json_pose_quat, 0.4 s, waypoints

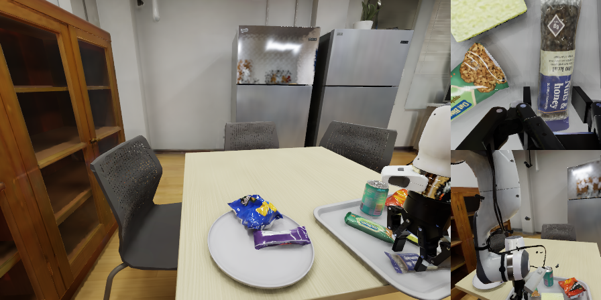R 385 -143 25, 0 0 -100, -97 24 0, 48. Camera 196 364 394, 90 -31 -32, -33 -95 0
{"arm": {"position": [0.385, -0.143, 0.025], "rotation": [0.000, -0.616, 0.788, 0.001], "gripper": 0.048}}

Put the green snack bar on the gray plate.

{"arm": {"position": [0.385, -0.145, 0.060], "rotation": [0.000, -0.611, 0.792, 0.000]}}
